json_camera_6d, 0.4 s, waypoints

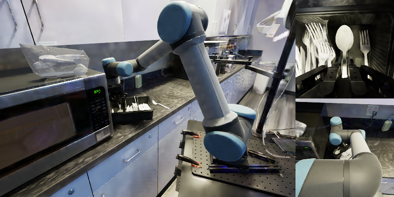R -180 48 930, 15 90 42, -98 19 -7, 9. Camera 493, -2 -91 -41
{"arm": {"position": [-0.180, 0.048, 0.930], "rotation": [0.139, 0.397, -0.907, -0.980, 0.190, -0.067], "gripper": 0.009}}

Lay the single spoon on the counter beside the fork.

{"arm": {"position": [-0.182, 0.027, 0.929], "rotation": [0.139, 0.400, -0.906, -0.980, 0.188, -0.067], "gripper": 0.000}}
